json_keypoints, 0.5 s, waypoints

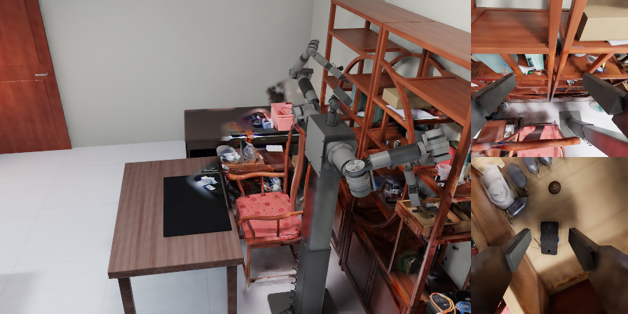R 461 -262 61, 40 -9 -91, -45 -89 -11, 43. L 259 489 551, 78 -4 -62, -2 -100 3, 80. Camera -816 -1905 1428, 13 86 -50, 99 -15 0
{"right": {"points": [413.9, -250.8, 170.8, 475.5, -233.5, 64.5, 447.4, -289.6, 57.8]}, "left": {"points": [164.6, 493.0, 625.9, 257.4, 438.6, 552.9, 259.9, 538.5, 550.0]}}

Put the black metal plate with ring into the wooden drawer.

{"right": {"points": [422.1, -253.0, 150.9, 482.3, -239.0, 44.1, 456.2, -290.5, 38.3]}, "left": {"points": [164.7, 493.1, 625.9, 257.4, 438.6, 552.9, 259.8, 538.4, 549.9]}}
